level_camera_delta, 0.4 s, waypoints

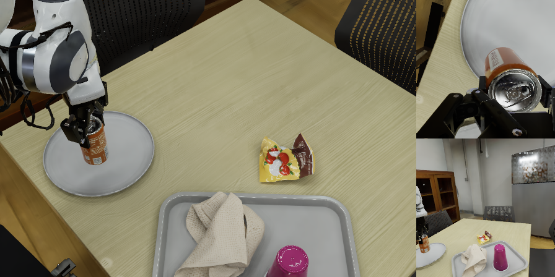R -245 824 717, 1 100 -1, 35 1 94, 58. Camera 977, 0 76 65, 100 0 0

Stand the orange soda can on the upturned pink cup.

R643462403501458501460
